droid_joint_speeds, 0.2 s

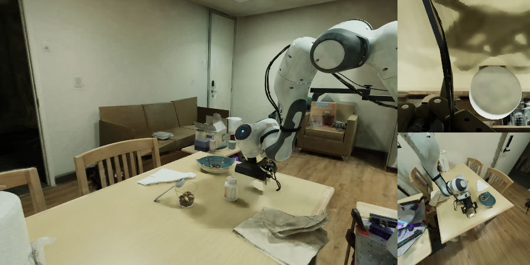R joints 13 37 -31 -121 -56 147 135, 515 -283 21, -6 -71 -70, 100 -8 0, 80. Camera 210 756 469, 53 -81 -24, -83 -55 1

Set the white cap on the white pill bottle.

[0.00, 0.00, 0.00, 0.00, 0.00, 0.00, 0.00, 0.09]
